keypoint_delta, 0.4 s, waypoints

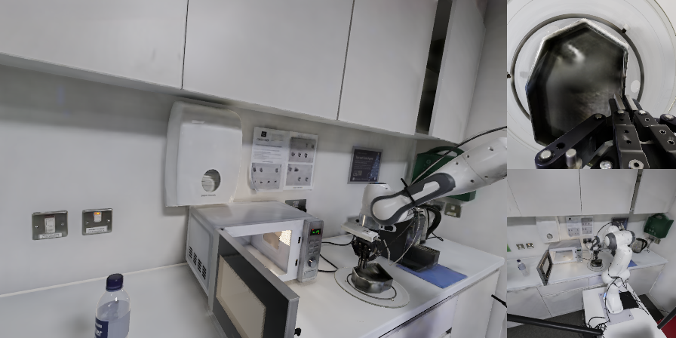R 489 448 947, -1 100 1, -53 -1 85, 4. Camera 520, 1 11 99, 99 -10 0

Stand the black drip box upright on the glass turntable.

R500502501514499478491499517
